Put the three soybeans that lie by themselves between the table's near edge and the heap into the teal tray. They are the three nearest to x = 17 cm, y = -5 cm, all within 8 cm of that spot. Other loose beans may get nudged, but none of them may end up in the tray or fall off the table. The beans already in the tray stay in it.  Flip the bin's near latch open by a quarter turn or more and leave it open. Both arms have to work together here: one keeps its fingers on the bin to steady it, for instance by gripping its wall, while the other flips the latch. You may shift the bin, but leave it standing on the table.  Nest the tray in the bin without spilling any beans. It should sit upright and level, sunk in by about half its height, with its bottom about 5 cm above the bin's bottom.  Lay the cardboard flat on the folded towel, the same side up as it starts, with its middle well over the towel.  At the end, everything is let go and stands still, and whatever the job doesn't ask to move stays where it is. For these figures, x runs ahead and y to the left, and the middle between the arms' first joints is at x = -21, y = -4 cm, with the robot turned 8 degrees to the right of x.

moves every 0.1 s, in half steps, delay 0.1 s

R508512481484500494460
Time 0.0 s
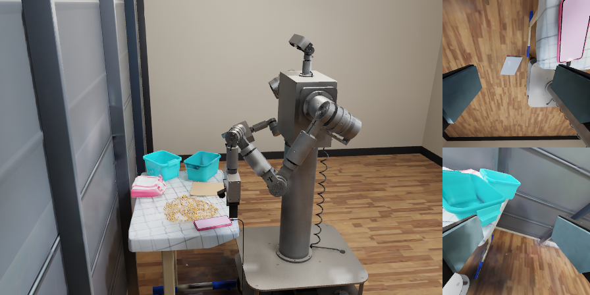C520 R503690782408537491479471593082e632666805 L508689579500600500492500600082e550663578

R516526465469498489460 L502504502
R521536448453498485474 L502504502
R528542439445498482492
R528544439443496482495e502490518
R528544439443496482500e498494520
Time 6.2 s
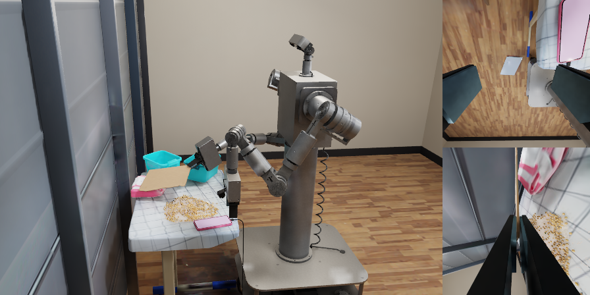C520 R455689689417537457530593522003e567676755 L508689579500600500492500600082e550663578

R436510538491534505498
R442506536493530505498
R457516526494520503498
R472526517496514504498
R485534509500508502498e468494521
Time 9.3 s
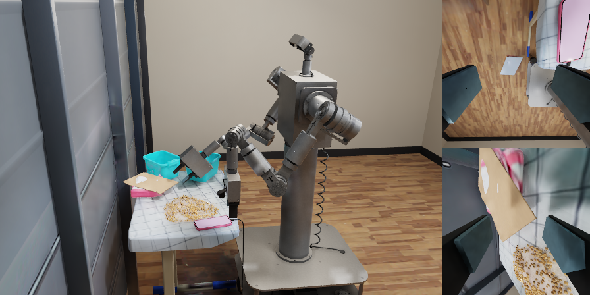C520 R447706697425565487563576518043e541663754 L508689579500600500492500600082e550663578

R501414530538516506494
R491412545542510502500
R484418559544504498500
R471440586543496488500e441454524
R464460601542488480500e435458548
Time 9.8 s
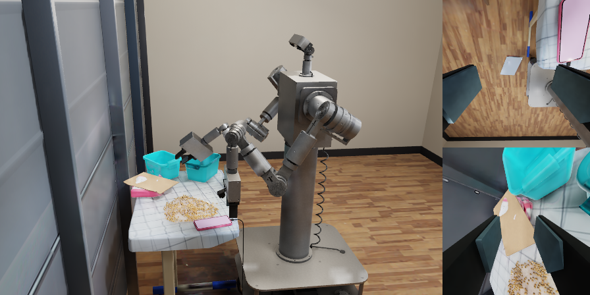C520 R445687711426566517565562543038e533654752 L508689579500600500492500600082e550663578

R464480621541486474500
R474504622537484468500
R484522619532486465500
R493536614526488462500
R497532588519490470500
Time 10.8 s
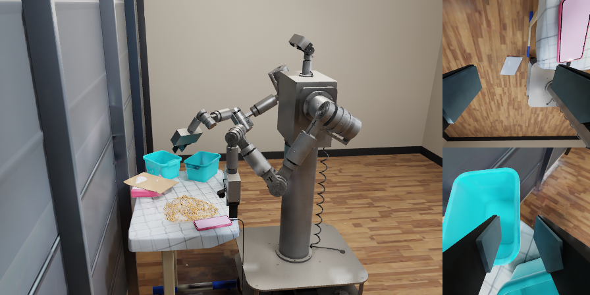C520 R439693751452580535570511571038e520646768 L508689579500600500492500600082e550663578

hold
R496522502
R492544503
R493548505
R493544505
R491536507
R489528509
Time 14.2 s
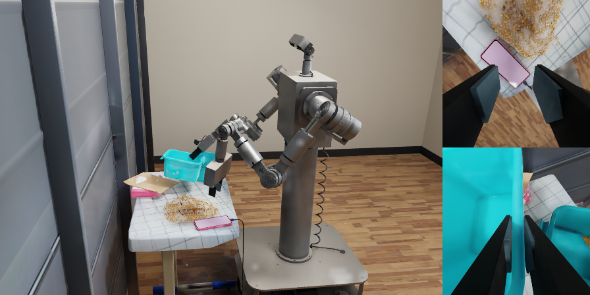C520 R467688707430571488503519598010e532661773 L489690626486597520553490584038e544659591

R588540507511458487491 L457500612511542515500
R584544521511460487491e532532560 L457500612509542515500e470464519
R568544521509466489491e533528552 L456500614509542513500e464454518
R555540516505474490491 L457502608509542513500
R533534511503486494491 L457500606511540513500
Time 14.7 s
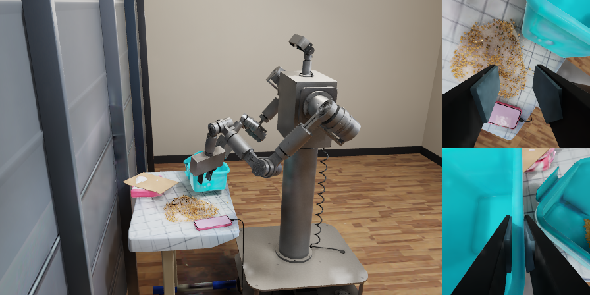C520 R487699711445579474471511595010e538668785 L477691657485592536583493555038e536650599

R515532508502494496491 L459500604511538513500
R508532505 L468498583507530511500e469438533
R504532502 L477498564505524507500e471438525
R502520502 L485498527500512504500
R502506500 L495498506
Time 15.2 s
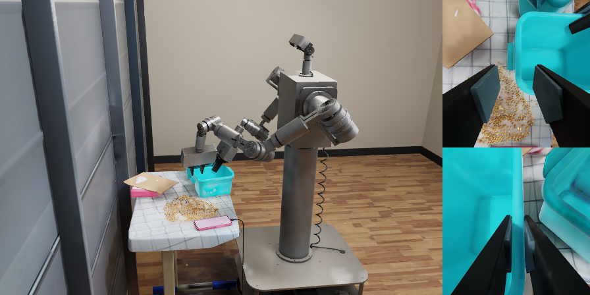C520 R489706712447580472468512594010e541670789 L470692676488589545595497532038e530638608

hold
hold
hold
R500500502500498500518 L501522506
R500500502500498500518 L501544514
R510476505502500498511 L500548516502500498492
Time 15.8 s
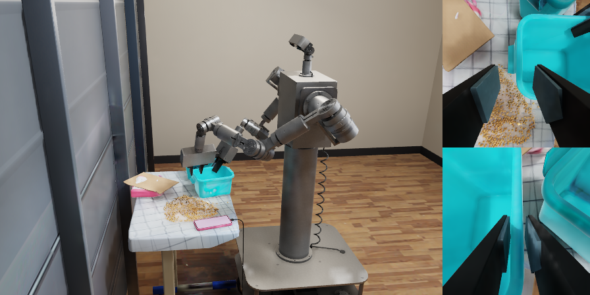C520 R489706712447580472468511594027e540669789 L469695678487589545595497532038e530637609

R521450508502500496500 L501540514502500500492e497494506
R520452502505498488500 L501534512e496488504
R514468499512496479500 L497532508
R514474483519496468500 L498516504498500500469
R517476468522498460500e450446400 L500502502500502498470
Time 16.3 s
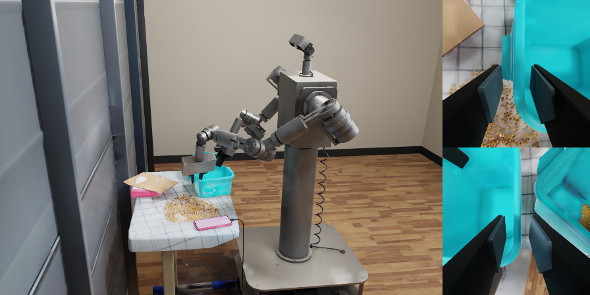C520 R494698713462591482469506595027e533663779 L469704680487589545594497533016e530637612

R522478446523498456500e455432387 L500500500500502500485
R527486432523498454500 L500498500500500500487
R528490441518496464500 L502500502500498498487
R529496453513494471500 L500500500500500500487
R515500475506496484500
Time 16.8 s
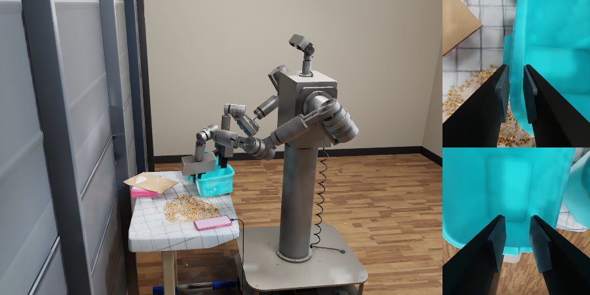C520 R502696700499600501467499594027e525648756 L469704681488589545595497531014e530636613

R501496492
hold
hold
R503516492498506502500
R505534486498514502500
R507534493500508500500
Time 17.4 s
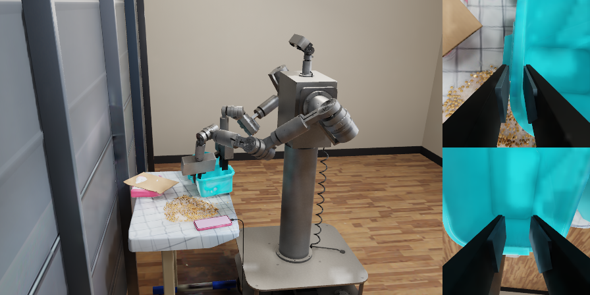C520 R502699698499600500472500596027e526646753 L469704681488589545595497531014e530636613

R504528498
R508514503e492500515
R516504506e488496519
R511494507
R512488505
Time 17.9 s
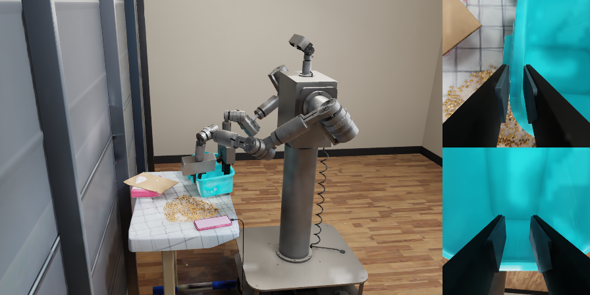C520 R505702698499600500472500596027e526648754 L470704681488589545595497531014e530636613

R518492506
R525498507
R533500507e498508518
R539500510e498508520
R537502514 L496498500
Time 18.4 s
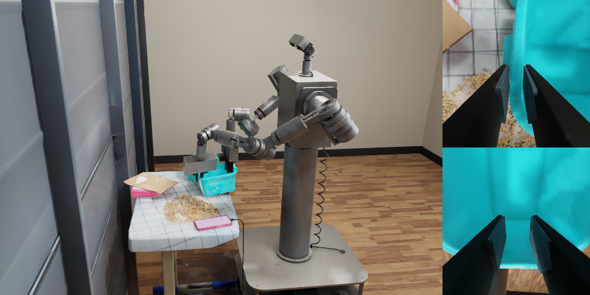C520 R509700700496600499477500597027e526649757 L473704684492588547596494528014e530636613

R500500500500500500500 L492498497
R500500500 L490498495
R496502498 L490498495
R488504495 L492498495
R482502494 L492498495
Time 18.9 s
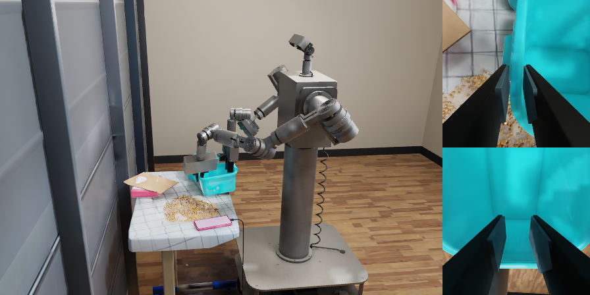C520 R508700699497600499477500597027e526649757 L472704683491588546596495529014e530636614

R481502494 L494498497
R488500495 L496500498
R494500497
hold
hold
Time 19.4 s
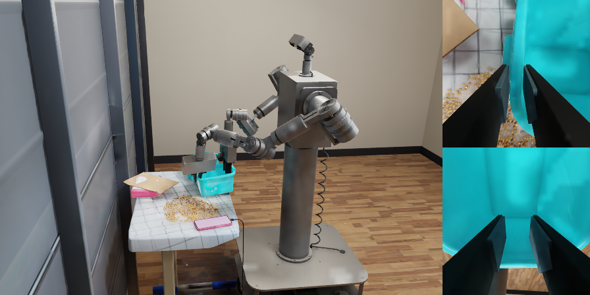C520 R506701699498600500476500597027e525647756 L470704682489588545595497530014e530636613

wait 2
R494500497 L500498500500498502490
R488500497
R488500497 L500502500499500506490
R488500497 L500500500499500510490
R494500497 L502500500499500510490
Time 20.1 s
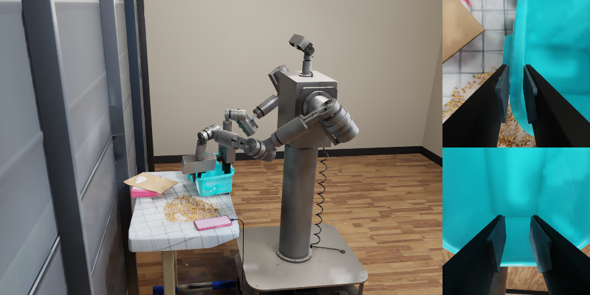C520 R504701698499600500475500597027e524646755 L469703681484588545595501532014e531638611

L502500500499500510490
Re491492507 L502500500499500508490
Re489490507 L502502500
R496500502
hold
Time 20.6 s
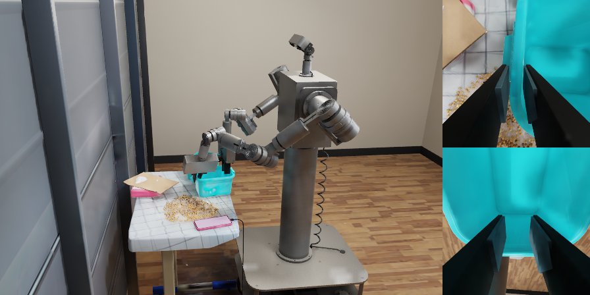C520 R505701697498600500474500597027e523645755 L469703682480587544595505532014e532642609

hold
hold
hold
hold
hold
R502494502
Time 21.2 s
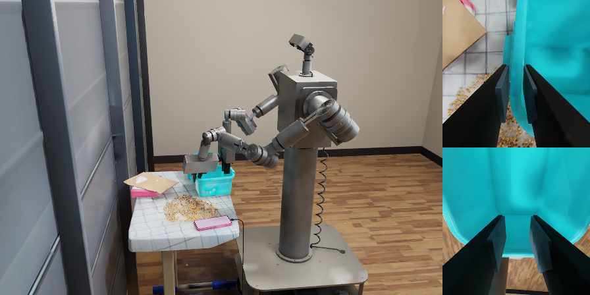C520 R505701697499600500474500597027e523645755 L469703682480587544595506532014e532642608

R506490505500502498500
R508490503
R510492501
R514496503
R518498504
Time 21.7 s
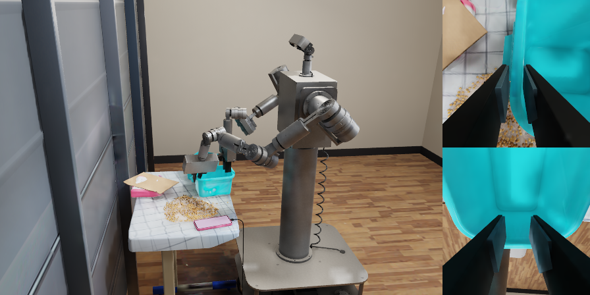C520 R507699698499600500475500597027e523645756 L469703682480587544595506532014e532642608

R518500506
R512500503
R514502503
R518500504
R520500504
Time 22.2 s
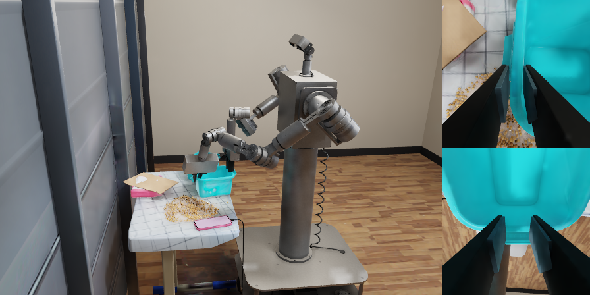C520 R511699699499600500475500597027e524647757 L469704682480587544595506532014e532642608

R518502504
R512502503e495498508
R512500503e495496508
R514500505
R520502504
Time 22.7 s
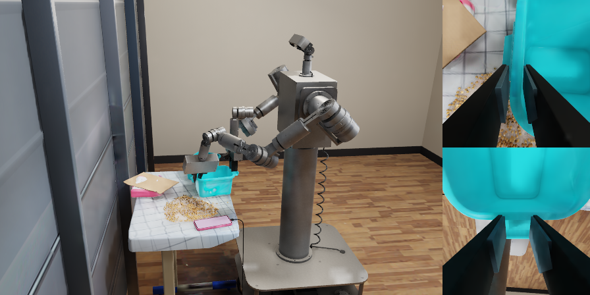C520 R515699700499600499475500597027e524648758 L470704682480587544595506532014e532642608

R519502506
R512502503
R508508501
R508514503
R508512503
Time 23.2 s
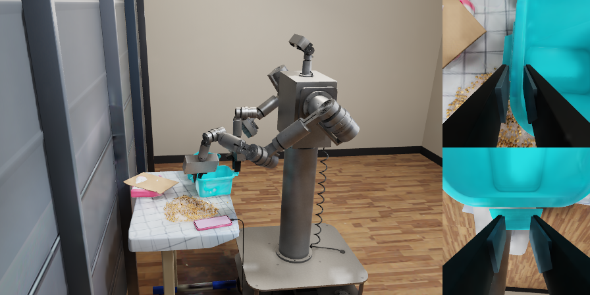C520 R518700701499600500475500597027e525650759 L470704682480587544595506532014e532642608

R504514500
R500516500e495496506
R500510500e493494505
hold
hold
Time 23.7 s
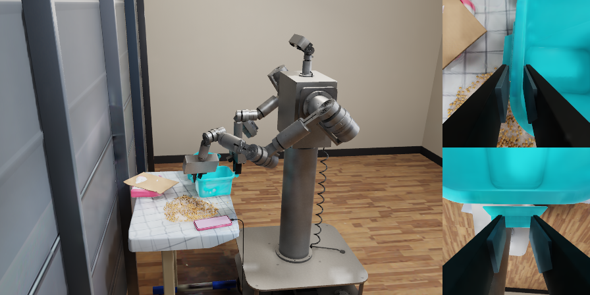C520 R519703701499600500475500597027e525650760 L469704681479587544595506532014e532642608

hold
hold
R504476504500500500510 L500500500500500500514
R507454511500498500510 L500500500500500500514
R487464529 L503474492500500500508
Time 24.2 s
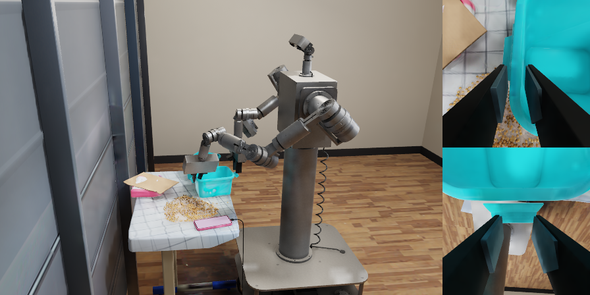C520 R519699703499600500474500597037e524649763 L469704681479587544595506532027e532642607

R467480547498498502500 L508448485
R446486575498496504500 L506440481
R432488594496494504500 L506442481
R423488605496496502500 L519466474503500492488
R423488607498498500500e499508586 L529490467504500484488
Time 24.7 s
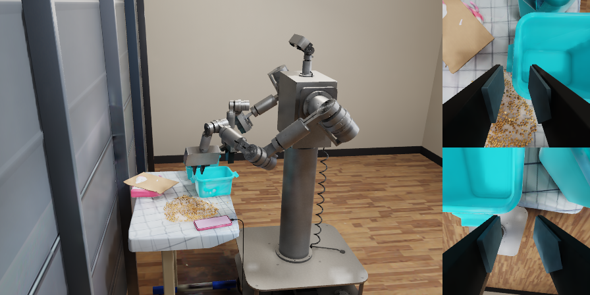C520 R505694723498600497470502595037e519648779 L472690677481587545595504532021e531642601

R421488607498498498500e505506573 L552514459499508486495
R423492603497498494500 L575528455495516487500
R419494604497500492500 L587556458489514493500
R417494604497502492500 L588574469484510498500e550576487
R421496603496502496500e498482542 L589584479482504500500e559584508
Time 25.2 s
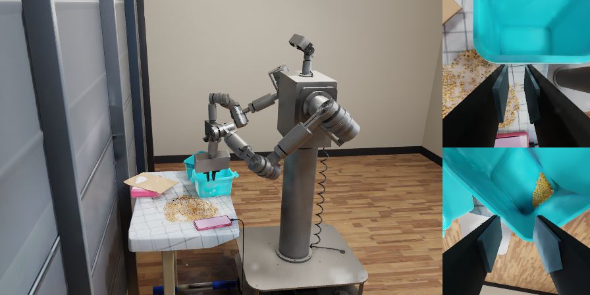C520 R484692750504600495468506594037e518645798 L491701665493592539597497523017e536650593

R424498601494502497500e502488536 L584582486482500502500
R444502579492502499500 L563572494486500501500
R455500564494502503500 L540562500490500499500e550548527
R478500534 L521556506e547542537
R495500510 L513550513
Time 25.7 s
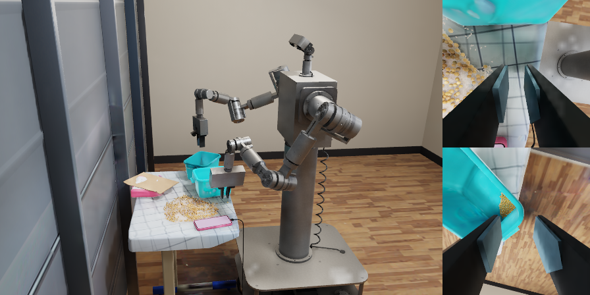C520 R470692770503599490469511594037e518641806 L505719664493596528597500524017e548665596

L503528506
L502508502
hold
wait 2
L497480492500498502500
L493462485502494502500
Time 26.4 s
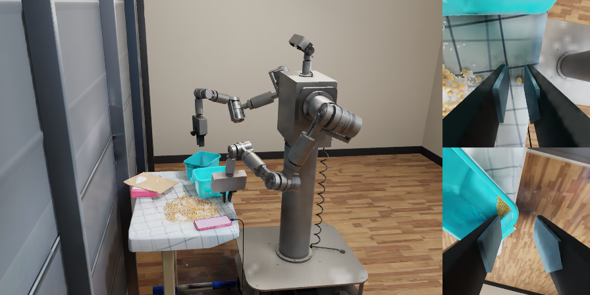C520 R470692769503599490469511594037e518641807 L506722665493596528597500524017e552668598

L483472486506482505500
L473488485507472507500e530522505
L477494488511462507500e545534511
L481496492516454506500
L483496492516454506500
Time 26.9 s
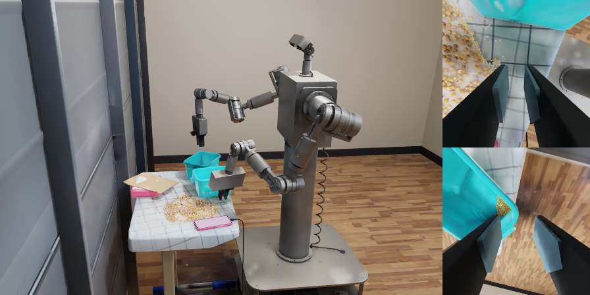C520 R470692769503599490469511594037e518641807 L499717661478592531586503552017e558672598

L481496490513456507500
L484506496510466505500
L486516501508476503500
L483526508506486503500
L483540512502492502500
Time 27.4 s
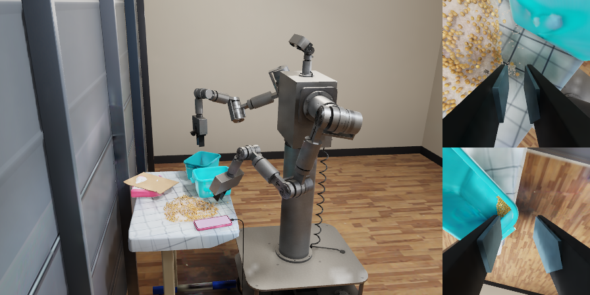C520 R470692769503599490469511594037e518641807 L494719661464588532568501574017e566677600

L491526507
L500506502e494498495
Le493496493
hold
hold
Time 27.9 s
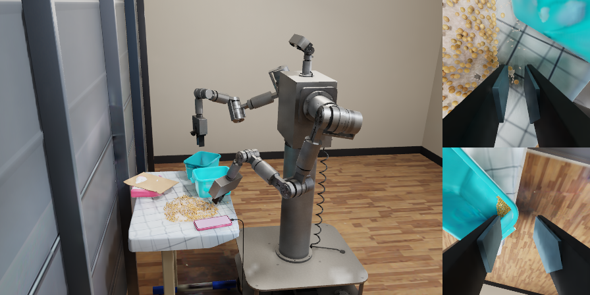C520 R470692769503599490469511594037e518641807 L493722662463588531566502575017e566677601

hold
L500502502
L498504502
L498504502
L498504502
L498504502500500498500
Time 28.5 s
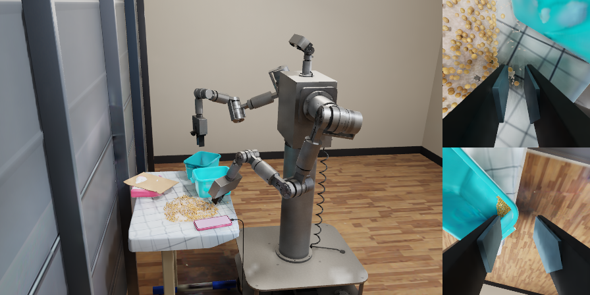C520 R470692769503599490469511594037e518641807 L493723662463587531566502575017e566677601

L498504502
L498504502
L500504502
L500504502e493498491
L500506500e493498489
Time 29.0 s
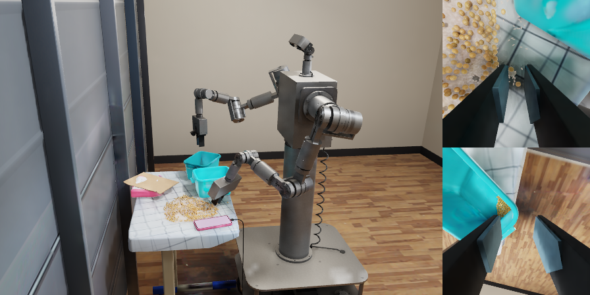C520 R470692769503599490469511594037e518641807 L492723663463587532566500575017e566677600

L498504500
L500506500
L500500500
L500500500
hold
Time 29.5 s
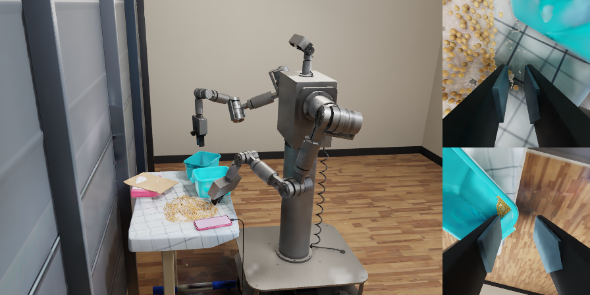C520 R470692769503599490469511594037e519642807 L492724663463587532566501575017e565676600

L502500500
hold
R502522496
R505544494
R509550495
R506544497
R504538496
R502532496
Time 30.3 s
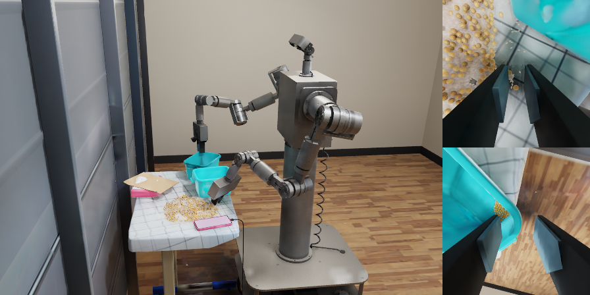C520 R471703768503599489469511594037e521645806 L492724663463587532566501575017e565676600

R502518498500502498463 L500500500500500500484
R502506500500502498463 L500500500500500500484
R500500500500500500478
R500500500500498500487
R500500500500500500487
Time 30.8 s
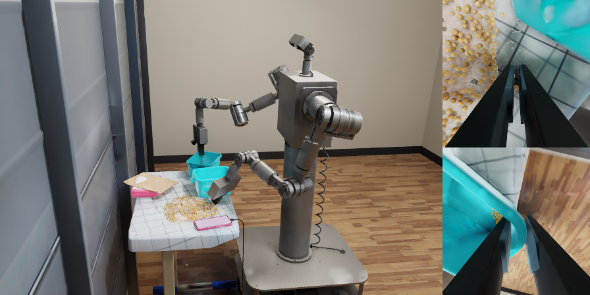C520 R471705767503599489470512595015e521646806 L492724663463587531566501575005e565676600

R500500500500500500487
R500472500 L504484498
R500446502 L508470497
R498434500 L515466493
R496434498 L523468490
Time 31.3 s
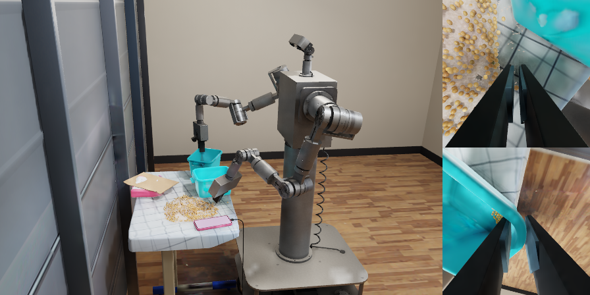C520 R472697767504599490469511594014e520644806 L494719662463588531566501575005e565677599

R496462498 L517482494
R498488500 L504496500
hold
hold
hold
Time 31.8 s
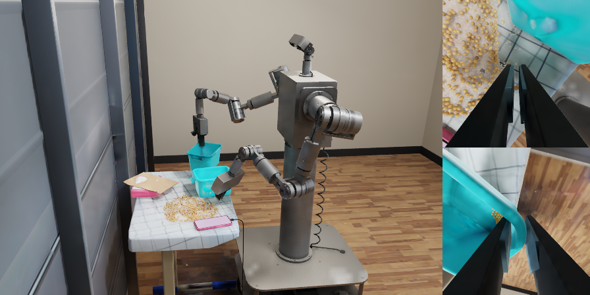C520 R471692767504599490469511594014e519642807 L496717661463588532566501575005e563675598

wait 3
R499488506499508506490 L500470502500514500497
R499474512497518512490 L500440504500528500497
R510464503495528514490 L495410506502540502497
R521456490493532511490 L497394506502548502497
R536456461489534505490 L493390505502550504497
R546460440486536501490e504532460 L493392505502548504497
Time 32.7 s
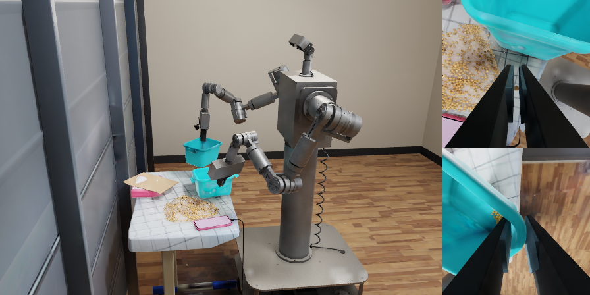C520 R476682766491599486495514599014e521645808 L497695663479587544590500544005e551667594

R556466419484532494490e500536438 L496414504502536502497
R564470406483532490490 L496434504502528502497
R562470400487532491490 L498466502500514500497
R563474398491532491490 L494488499
R557482393499534492490 Le495494485
